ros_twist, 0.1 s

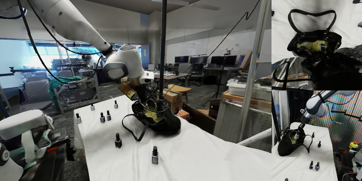R 659 -26 178, 39 19 -90, -2 98 20, 17. Camera 319 -472 435, 51 81 -30, 84 -54 -4

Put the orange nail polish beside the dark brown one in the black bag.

twist: {linear: {x: 0.000, y: 0.000, z: 0.000}, angular: {x: 0.00, y: 0.00, z: 0.00}}
gripper: {position: 0.000}
